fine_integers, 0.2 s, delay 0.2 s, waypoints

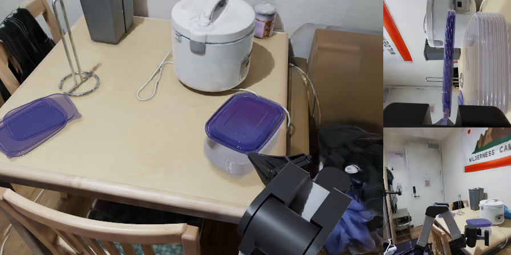R 400 -31 144, 79 61 -3, -2 -2 -100, 4. Camera -116 8 753, 68 14 -72, 20 -98 0
39992,-3066,14399,-14779,7183,-7046,431

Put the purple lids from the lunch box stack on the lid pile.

40484,2384,15360,-14776,7225,-6958,0
